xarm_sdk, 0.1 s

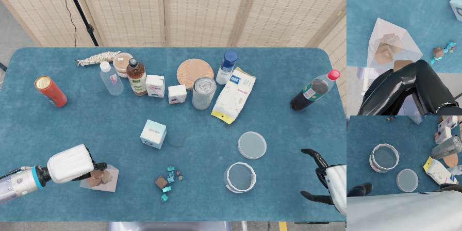R 329 -351 227, 33 56 -75, 88 10 46, 102, tips -16 72 136, -21 160 137, -27 79 86, -39 82 70, -56 79 65. L 321 228 140, -18 -35 -92, 41 -88 26, 32, tips 9 97 113, 27 126 138, 30 80 88, 41 83 68, 58 79 64. Camera 235 -11 846, 36 2 -93, 4 -100 0
right.set_servo_cartesian([329.2, -351.2, 227.2, 148.4, -27.6, 112.4])
right.set_gripper_position(848)
right.move_thumb(-15.6, 71.8, 135.6)
right.move_index(-21.0, 160.3, 136.7)
right.move_middle(-26.8, 78.8, 86.4)
right.move_ring(-39.3, 82.1, 70.3)
right.move_little(-56.0, 78.8, 64.8)
left.set_servo_cartesian([321.1, 227.6, 139.8, 164.3, 17.4, 20.2])
left.set_gripper_position(267)
left.move_thumb(8.5, 96.5, 112.9)
left.move_index(27.4, 126.2, 138.4)
left.move_middle(30.3, 79.7, 87.8)
left.move_ring(40.8, 82.7, 68.3)
left.move_little(57.5, 78.8, 64.3)

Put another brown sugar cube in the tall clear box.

right.set_gripper_position(850)
right.move_index(-21.0, 160.5, 136.7)
right.move_ring(-39.2, 82.1, 70.3)
left.set_servo_cartesian([320.4, 226.7, 117.7, 164.3, 17.5, 20.3])
left.set_gripper_position(0)
left.move_thumb(8.6, 96.5, 113.0)
